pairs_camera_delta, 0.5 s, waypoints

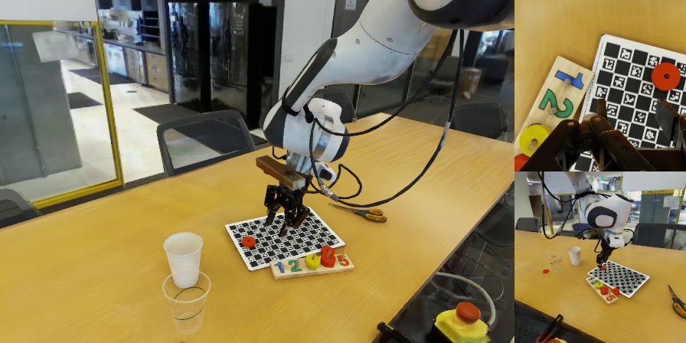R 49 148 882, -34 90 25, -61 -42 67, 52. Camera 593, 4 -90 -42

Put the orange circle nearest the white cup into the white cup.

position x=-71 y=+24 z=+41 rotation rx=-6.0 ry=-4.5 rz=+4.9 grip=-1
